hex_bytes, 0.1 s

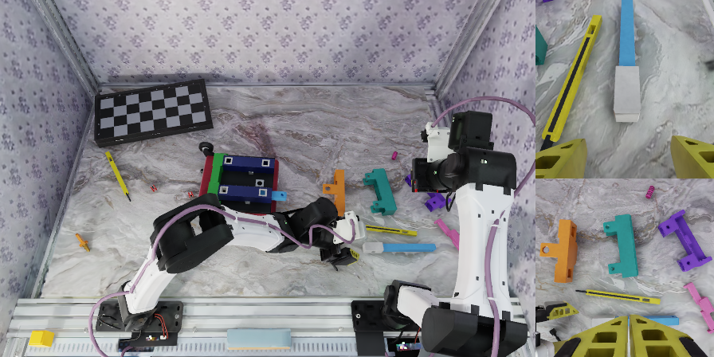R 331 697 409, -1 89 46, 100 2 -1, 0. L 216 911 338, 83 56 2, 4 -3 -100, 52. Camera 953, 0 86 50, 100 0 0

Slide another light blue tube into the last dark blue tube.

800800800800800800FFF800800800800800800705
